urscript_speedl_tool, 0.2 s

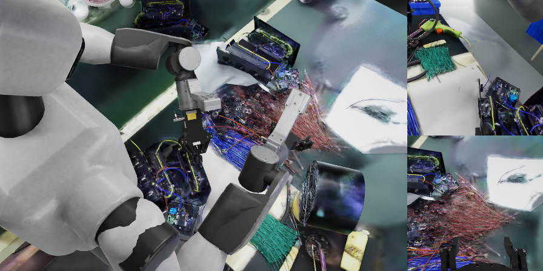R 228 807 468, 46 60 65, 83 -3 -56, 70. L -14 881 427, 14 63 -77, -91 -21 -34, 3. Camera 973, 0 87 49, 100 0 0

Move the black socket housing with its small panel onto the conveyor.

speedl(in_tool([0.000, 0.000, 0.000, 0.00, 0.00, 0.00]), a=5) # right
rq_move(0) # right
speedl(in_tool([0.000, 0.000, 0.000, 0.00, 0.00, 0.00]), a=5) # left
rq_move(255) # left
